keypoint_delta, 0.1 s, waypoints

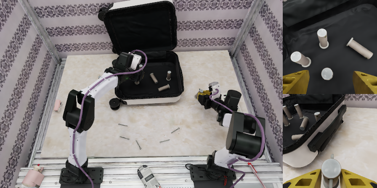R 276 868 547, -51 33 80, 86 17 48, 20. L -65 840 679, 33 70 63, 89 -1 -46, 50. Camera 977, -4 84 54, 100 4 0

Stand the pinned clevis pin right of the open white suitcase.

R495475545545483534513471512 L497503500500503499492502501
